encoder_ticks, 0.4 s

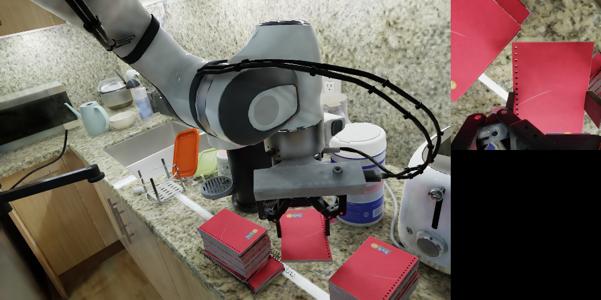R joints -11 28 6 -116 -4 143 -48, 600 -50 120, -1 2 -100, -69 72 2, 76. Camera 302 -333 498, 48 76 -43, 77 -60 -20
1926,2369,2113,733,2007,3680,1506,76

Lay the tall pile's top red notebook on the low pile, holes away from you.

1933,2312,2157,648,1973,3707,1405,36
